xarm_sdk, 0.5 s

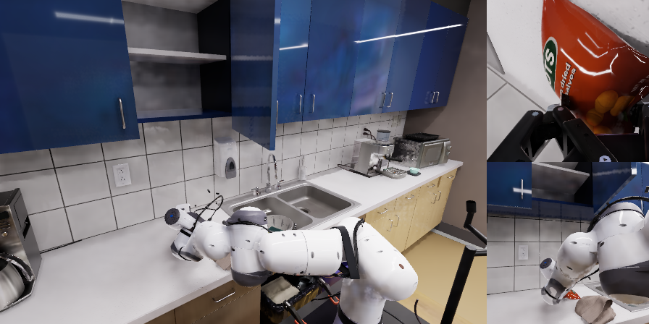R 816 179 37, 59 -48 -65, -5 79 -62, 57. Camera -242 581 758, 79 -54 -30, -57 -82 0
arm.set_servo_cartesian([816.5, 179.3, 36.5, -136.7, 26.2, -154.1])
arm.set_gripper_position(552)

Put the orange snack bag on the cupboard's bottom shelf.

arm.set_servo_cartesian([816.5, 179.1, 36.5, -136.9, 26.1, -154.4])
arm.set_gripper_position(597)
